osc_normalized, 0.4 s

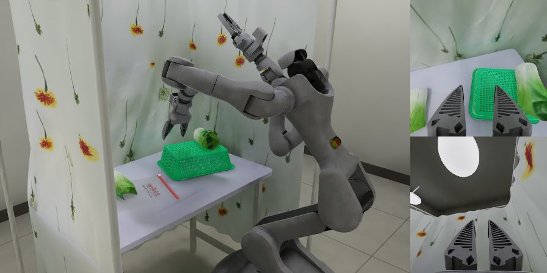R 438 -175 741, 71 11 70, 16 -99 0, 40. L 608 -8 191, 46 -20 -86, -41 -91 -1, 91. Camera -590 1395 857, 55 -76 -34, -81 -58 0

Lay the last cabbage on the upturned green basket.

[0.000, 0.000, 0.000, 0.000, 0.000, 0.000, 0.33, 0.138, 0.604, -0.110, -0.015, -0.016, 0.105, -0.62]
